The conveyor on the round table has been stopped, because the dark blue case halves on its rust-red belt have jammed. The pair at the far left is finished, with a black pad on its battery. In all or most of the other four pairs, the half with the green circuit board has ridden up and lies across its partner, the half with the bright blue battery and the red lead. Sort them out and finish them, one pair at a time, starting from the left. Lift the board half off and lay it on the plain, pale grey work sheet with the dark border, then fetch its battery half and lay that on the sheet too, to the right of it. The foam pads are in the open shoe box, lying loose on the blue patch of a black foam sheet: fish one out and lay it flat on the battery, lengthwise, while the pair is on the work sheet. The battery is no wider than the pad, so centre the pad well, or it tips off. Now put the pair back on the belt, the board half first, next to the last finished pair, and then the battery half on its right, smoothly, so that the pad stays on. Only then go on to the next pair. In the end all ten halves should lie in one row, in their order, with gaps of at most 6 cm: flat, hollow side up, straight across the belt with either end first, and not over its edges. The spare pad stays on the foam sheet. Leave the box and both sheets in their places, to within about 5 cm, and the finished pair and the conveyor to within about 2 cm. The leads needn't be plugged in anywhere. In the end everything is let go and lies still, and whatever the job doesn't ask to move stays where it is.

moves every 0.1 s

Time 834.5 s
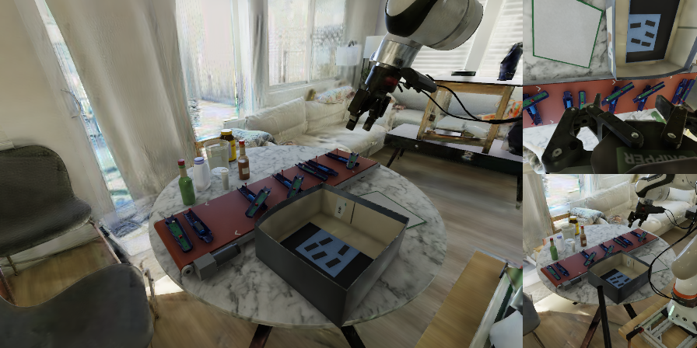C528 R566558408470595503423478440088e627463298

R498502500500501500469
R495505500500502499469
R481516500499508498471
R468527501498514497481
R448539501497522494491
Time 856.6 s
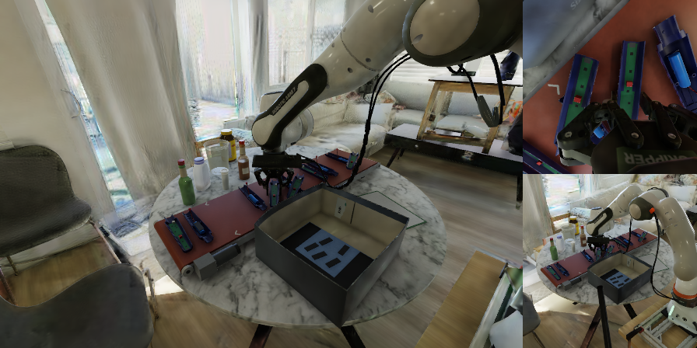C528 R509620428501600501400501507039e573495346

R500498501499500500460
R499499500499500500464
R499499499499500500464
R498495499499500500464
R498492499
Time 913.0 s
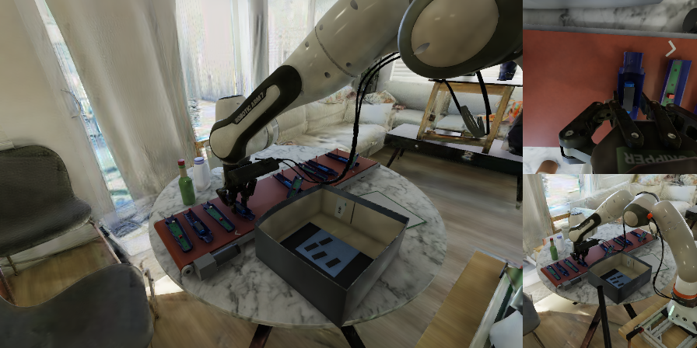C528 R480618402500600499422500437037e562498335

R496498500502503500490
R497498500502503500490
R498498500
hold
hold
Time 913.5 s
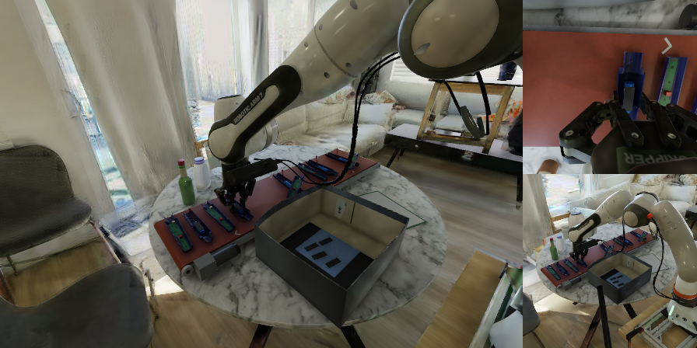C528 R479618402499600500421499439037e562498335

R502500502
R502500502
R503500503
R502500502
R502500501
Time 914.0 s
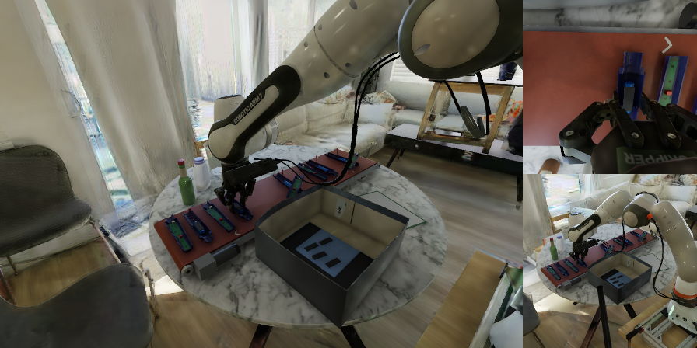C528 R479618402500600500420500439037e562498335

hold
hold
hold
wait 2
R501502500
R501504500
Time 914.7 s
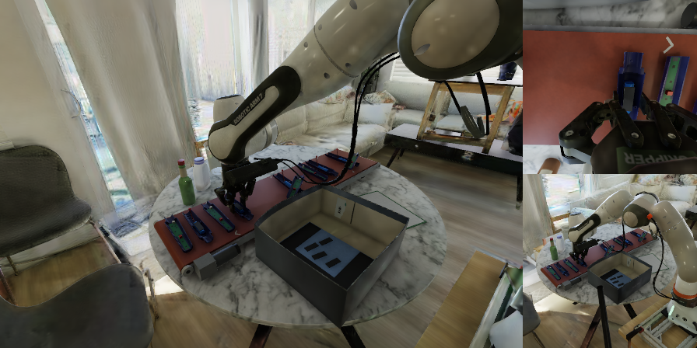C528 R479618402500600501421501439037e562498335

R501504500500500500522
R500504500500500500522
R500500500500500500522
R500497500500500500515
R502486501500501500506
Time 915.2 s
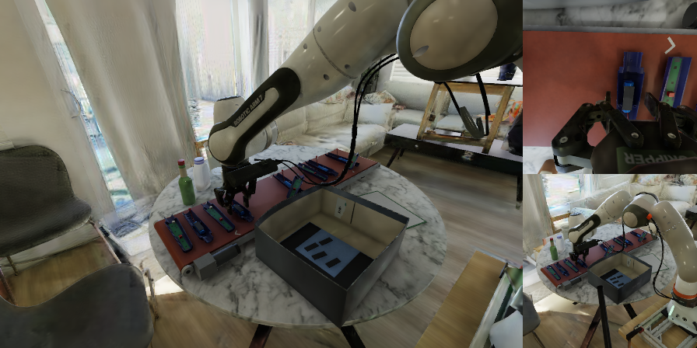C528 R479618402501600501421501439059e562498335

R504475503500503500500
R518462509499510500500
R532453514499517500500
R554454522498527500500
R570459525497535500500
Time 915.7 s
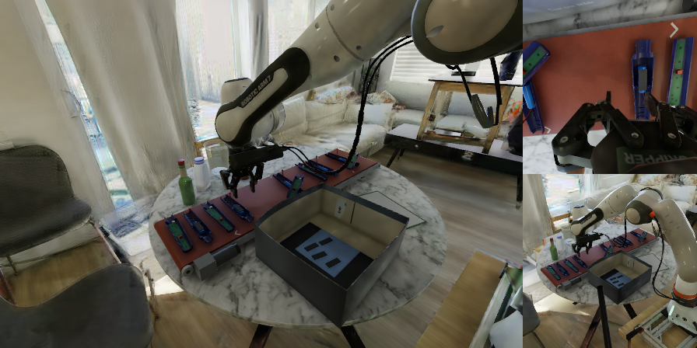C528 R487607412500600505410502456058e566493334

R580472526495541500500
R584483525494544502500
R582492523494544502500
R579496523495544503500
R565498518496538503500
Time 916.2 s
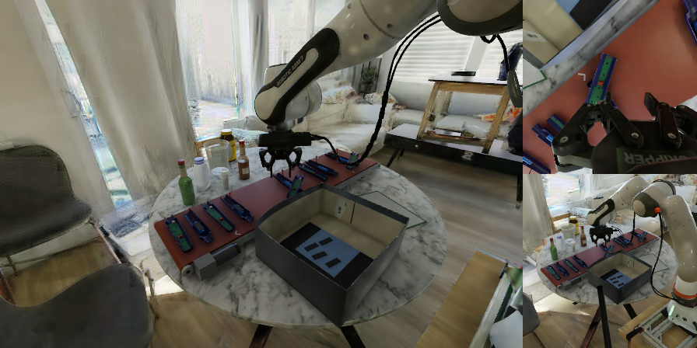C528 R518602427504600503400503509058e575485335

R553498514497533504500
R532503505497523504500
R517508498498515504500
R504515493498508504500
R499520491498504504500
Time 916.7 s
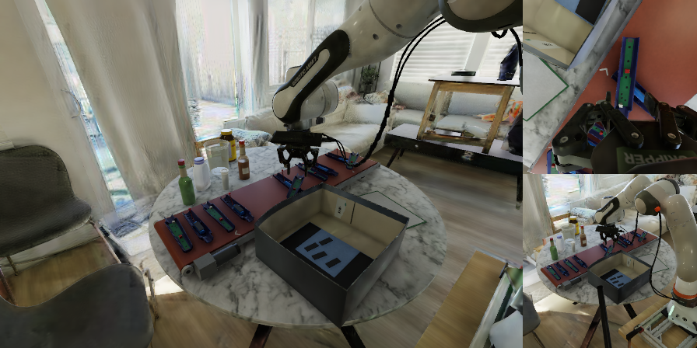C528 R530604432504600502406503533058e578484337

R496518492498502504500
R495516493498502504500
R494510494498501504500
R494506494498501504500
R494503494498501503500
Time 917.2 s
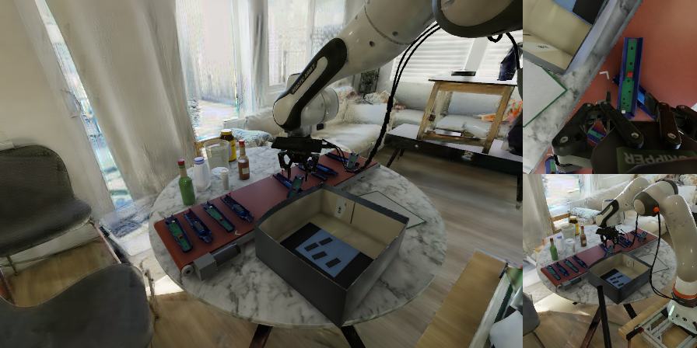C528 R531608432503600502406503534058e577485337

R494502494498501503500
R494502494498501503500
R494502494498500503500
R496502495498500503500
R498502497
hold
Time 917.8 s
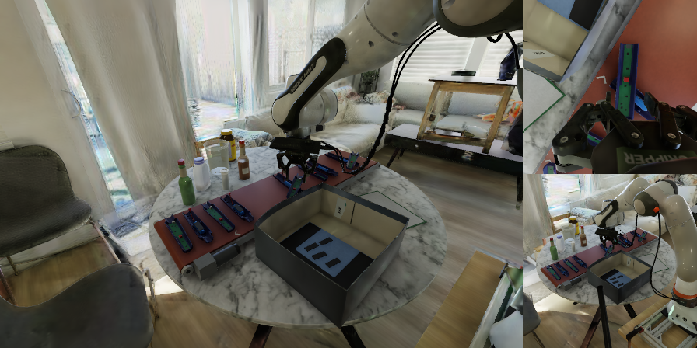C528 R529609430501600501407501536058e577485337

hold
hold
hold
hold
hold
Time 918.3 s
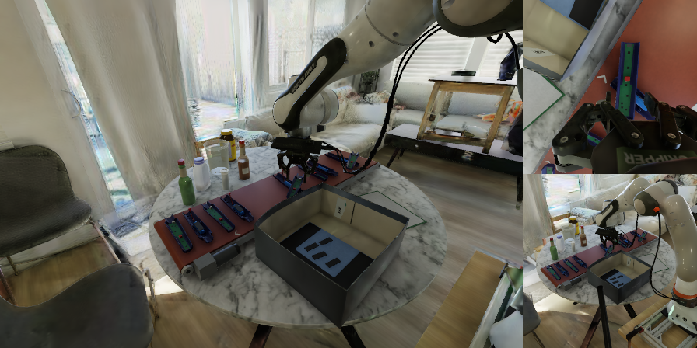C528 R529609430501600500406500535058e577485338

hold
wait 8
R500502499
R500506499
R500512500
R500517500
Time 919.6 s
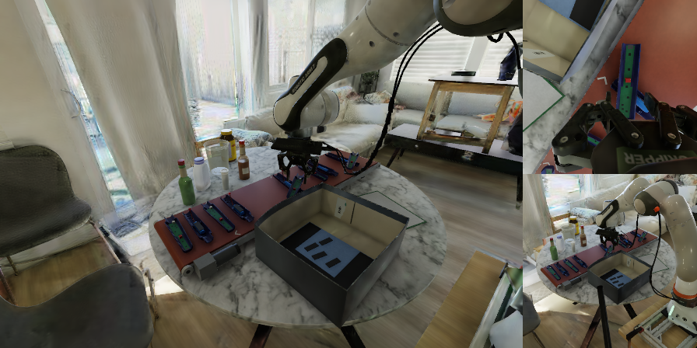C528 R529610430500600500406500535058e577485338

R500517501
R500516503
R500512505
R499509505
R499507505
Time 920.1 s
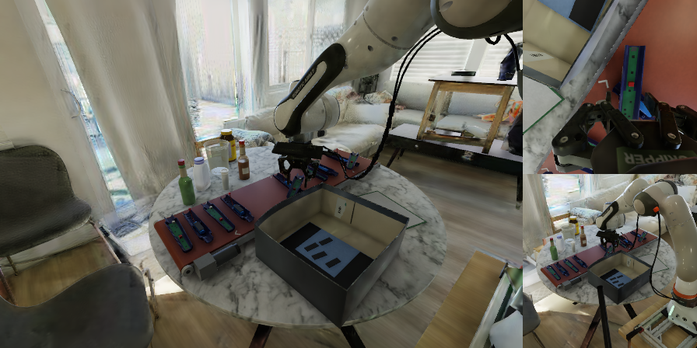C528 R530612429500600500406500535058e577486338

R498506505
R498506505500500500460
R498504505500500500460
R498502505500500500460
R498499504500500500460
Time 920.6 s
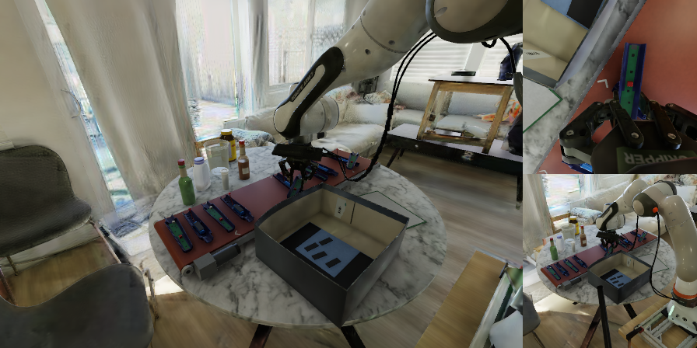C528 R530614430500600500406500535036e576487339

R498494502500500500463
R499491500500500499465
R500473499500500499465
R502456498499500499465
R510438493499497499490
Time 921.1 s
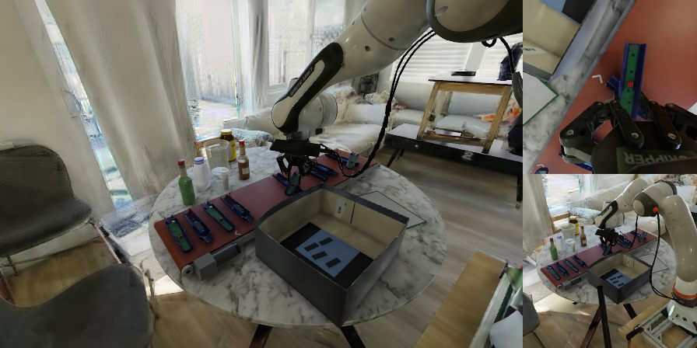C528 R528609432498600501406498534035e578486338

R520425489499494498490
R539430481499486497490
R554441473498480497490
R569463465498474497490
R578481460498470497490
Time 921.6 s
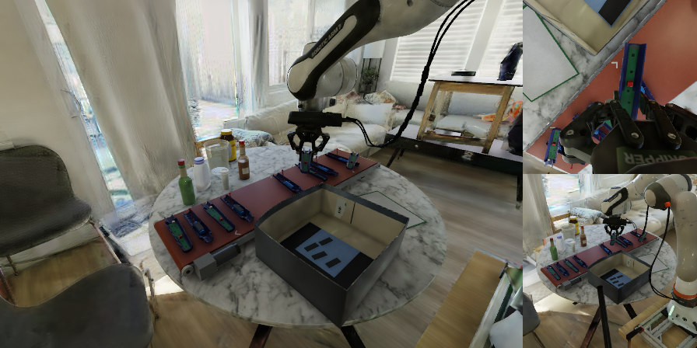C528 R537589431498600502402498517035e588476332

R583492457498468497490
R583497457499466498490
R580509458500466499490
R578519458500466500490
R575536458501466501490
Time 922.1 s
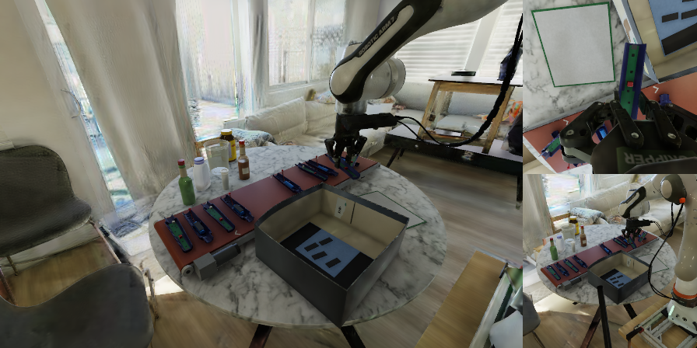C528 R568592421501600500404500472035e603468325

R573549460501466501490
R564558463501470500490
R553561467500474500490
R534558475500482500490
R520556484500489500490
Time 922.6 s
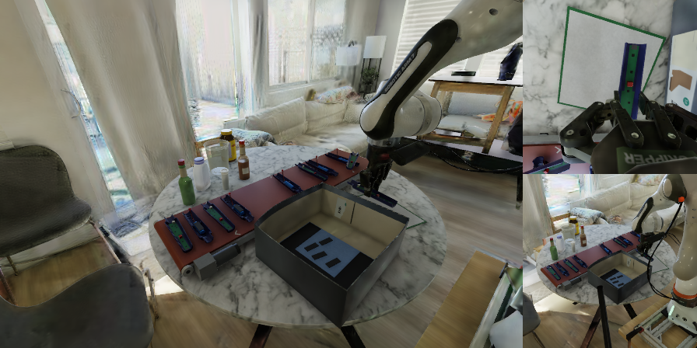C528 R589613411500600500418500442035e605468327

R509547491501494500490
R503539495500497500490
R501525497
R501514498
R501507501
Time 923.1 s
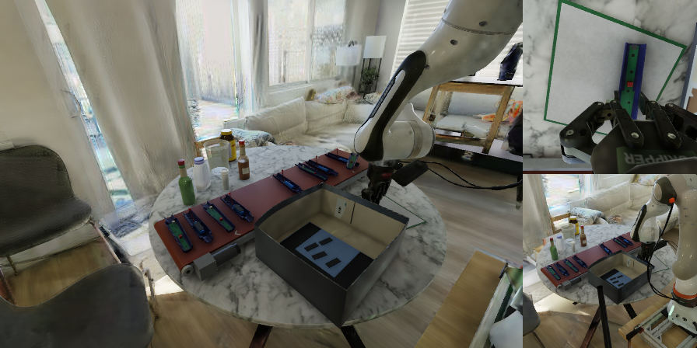C528 R590626409500600500420500439035e599473334

R500505501
R500505500
R500506500
R500504499
R500502500
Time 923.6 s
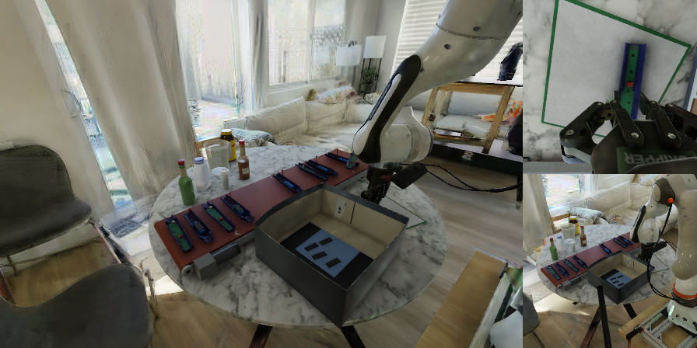C528 R590628409500600500420500439035e598474336

hold
hold
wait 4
R500500498
R500500498501500500517
R500500498500500500517
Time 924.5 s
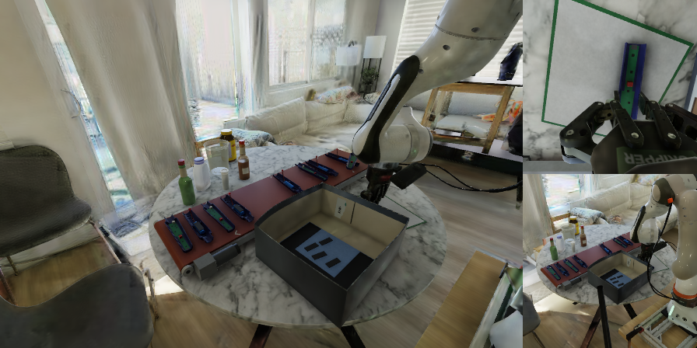C528 R590628410500600500421500439038e598474336

R500497497500500500517
R500493497500500500510
R494475500
R488457502
R473437507499503499500
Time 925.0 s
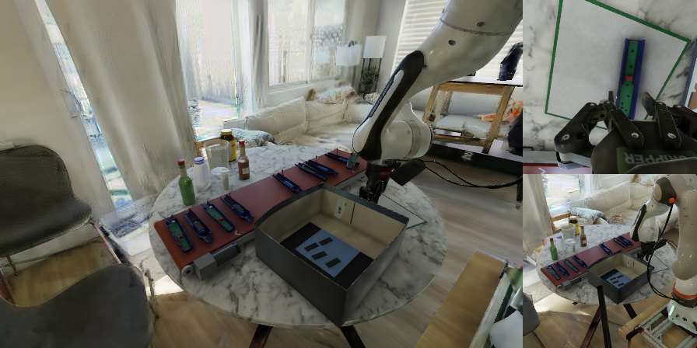C528 R588623412500600502421501438052e599473333

R460424509498505500500
R448418514498506500507
R443418516498507499507
R443430519498508498506
R443443521498508496500
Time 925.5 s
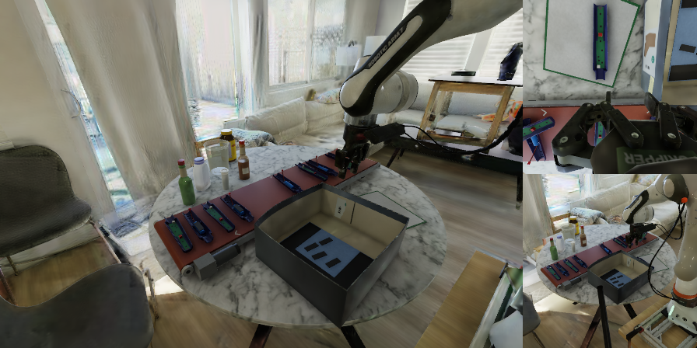C528 R567595419496600502418498442059e604467324

R444467523498508495500
R443486524498508494500
R442509527498508494500
R439525529498508494500
R438537530497509495500
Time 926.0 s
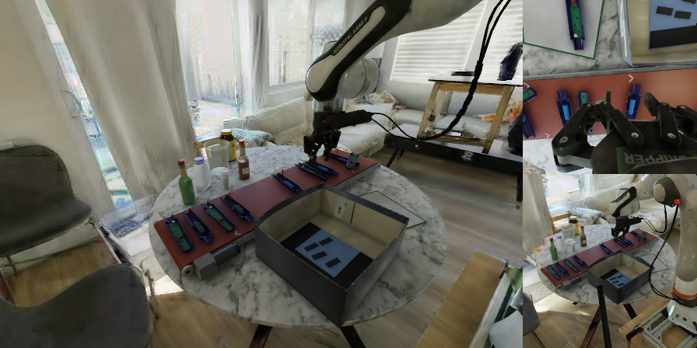C528 R544590427496600503415498447059e594472329

R438542530497509495500
R445540528497508495500
R452535525498507495500
R467524518498506496500
R479514512498505496500
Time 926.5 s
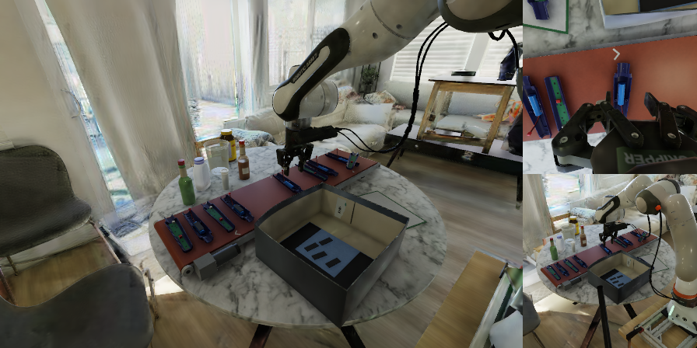C528 R526604435498600502412499452059e579485339

R489505507498504497500
R495500503498504497500
R498498500498504497500
R500498499498504497500
R501499499498503497500
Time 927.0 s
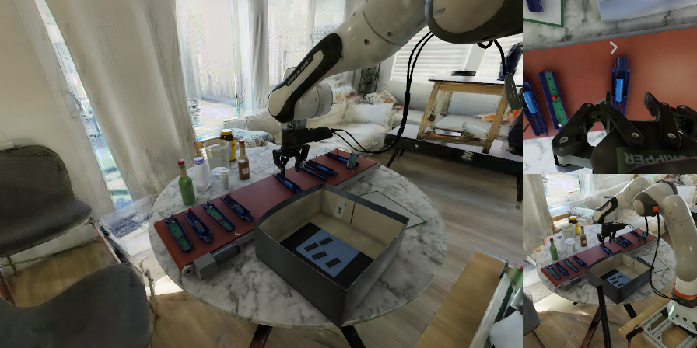C528 R524604436498600502412499453059e577487340

R501499498498503497500
R501500500499503497500
hold
R502501502
R503500501
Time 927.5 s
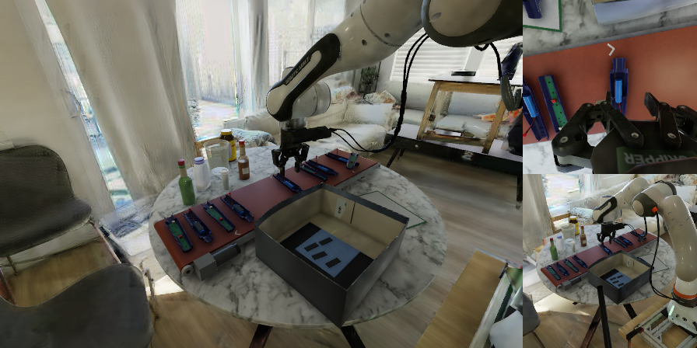C528 R524604436499600500410499456059e577488341

R502500501
R502499500
hold
hold
hold
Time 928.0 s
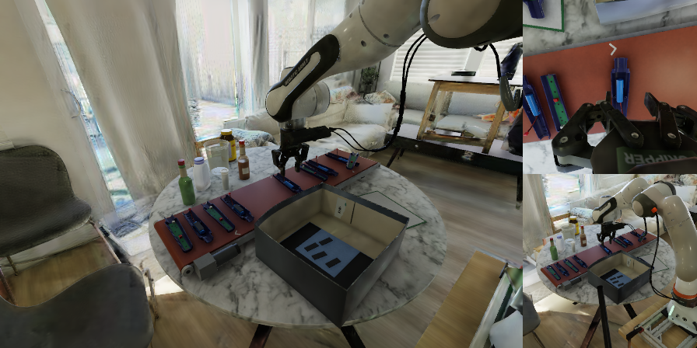C528 R524604436501600501411501455059e576488341

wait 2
R500505500500499501500
R500510501
R500519506500497501500
R500527510500495501500
R498525512500494501500
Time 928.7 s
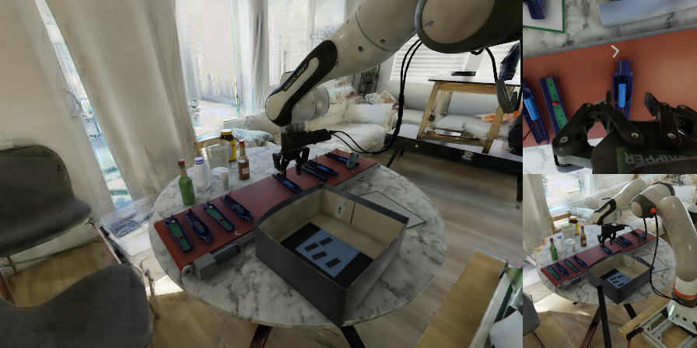C528 R526608436503600500411502454059e575490342

R496520514501494502500
R494515512501495503500
R493511510501496504500
R493512508501497504500
R493515506501497505500
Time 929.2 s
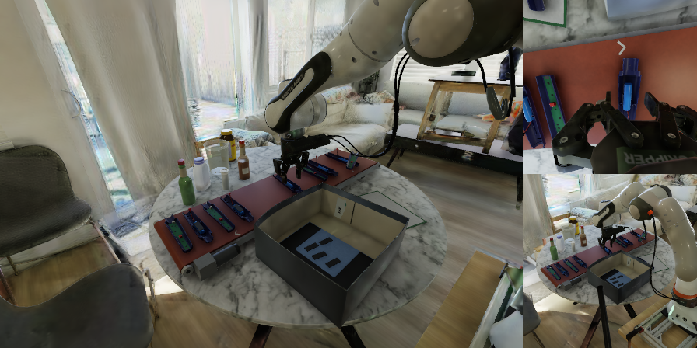C528 R526613438504600500412504452059e573493344

R493516506501497505500
R493517505500497505500
R493514505500497505500
R492511505500498505500
R492508505501498505500
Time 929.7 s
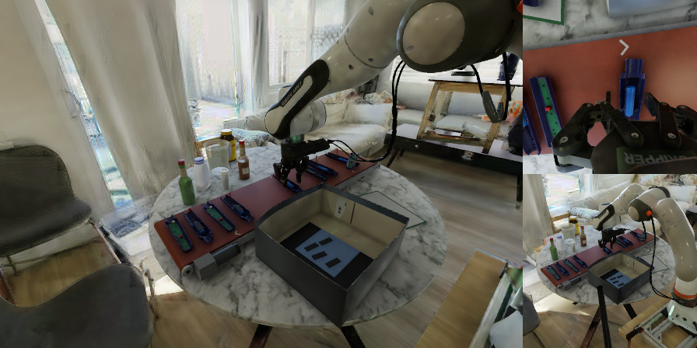C528 R527617438505600500412504452059e573495345

R491505505501498505500
R491504504500498505500
R492503504500498505500
R492504504500498505500
R494504504500498505500
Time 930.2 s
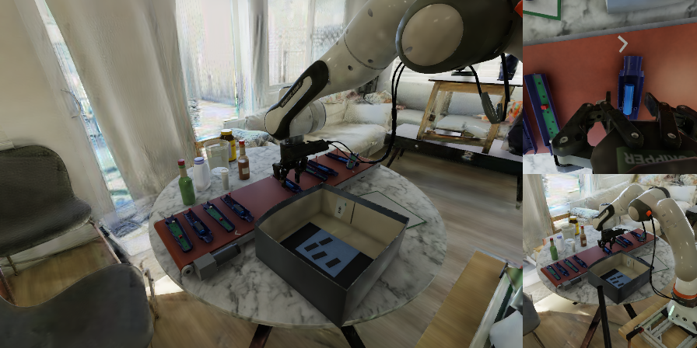C528 R525618439503600500413502451059e573496346

R496503503500499503500
R498501501
hold
R498499499
hold
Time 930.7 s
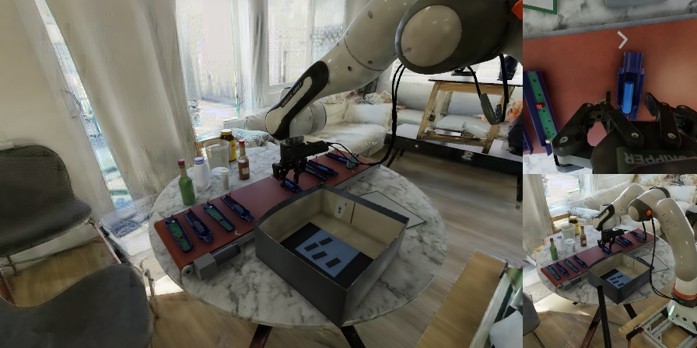C528 R524619440500600500413500450059e573496347

hold
hold
hold
R501500499500500500460
R501499499500500500460
R501499499500500500460
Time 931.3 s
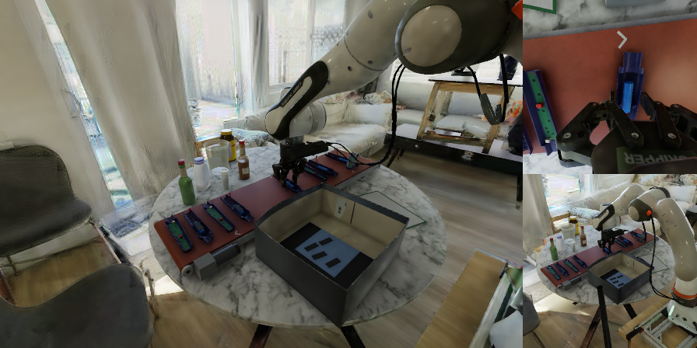C528 R524619440500600500413500450042e573496347

R501499499500500500460
R501495499500500500463
R501491499500500500463
R501473499500500500463
R502455499
